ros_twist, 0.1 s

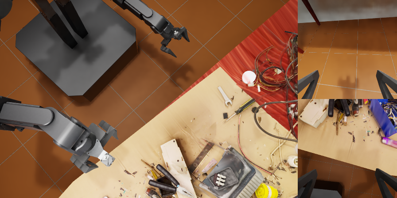R 717 -299 139, 48 5 -87, 12 -99 1, 99. L 603 270 -223, 84 10 -53, 3 -99 -13, 99. Base. Camera 809 -200 886, -13 15 -98, 74 67 0

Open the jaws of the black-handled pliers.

right_twist: {linear: {x: 0.000, y: 0.000, z: 0.000}, angular: {x: 0.00, y: 0.00, z: 0.00}}
right_gripper: {position: 0.099}
left_twist: {linear: {x: 0.000, y: 0.000, z: 0.000}, angular: {x: 0.00, y: 0.00, z: 0.00}}
left_gripper: {position: 0.099}
cmd_vel: {linear: {x: 0.049, y: -0.002}, angular: {z: 0.04}}
